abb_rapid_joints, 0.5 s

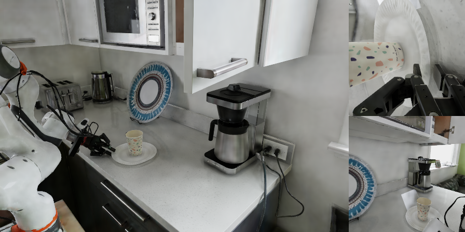R joints -52 -23 108 -143 -50 132 45, 395 251 23, 65 -53 -54, -42 34 -84, 24. Camera -63 -746 622, 62 70 -36, 75 -67 -1
MoveAbsJ [-52.4,-22.8,107.6,-143.0,-50.4,131.9,45.0], vmax, fine, tool0;
g_MoveTo 23.6;

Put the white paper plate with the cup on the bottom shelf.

MoveAbsJ [-55.1,-24.5,108.0,-143.4,-51.6,135.3,45.0], vmax, fine, tool0;
g_MoveTo 21.7;
